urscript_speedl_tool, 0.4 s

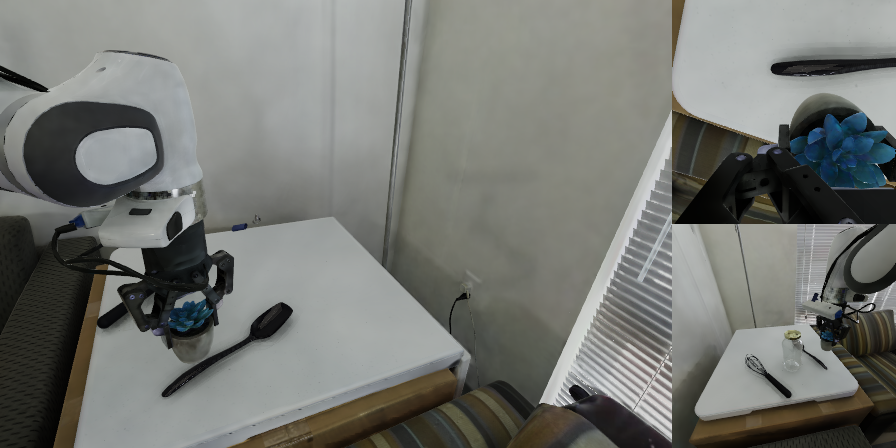R -182 365 390, 3 100 -2, 72 -1 70, 61. Camera 486, 2 44 90, 100 -5 0

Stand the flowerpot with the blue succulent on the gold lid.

speedl(in_tool([0.188, 0.083, -0.199, -0.02, -0.01, -0.17]), a=5)
rq_move(195)
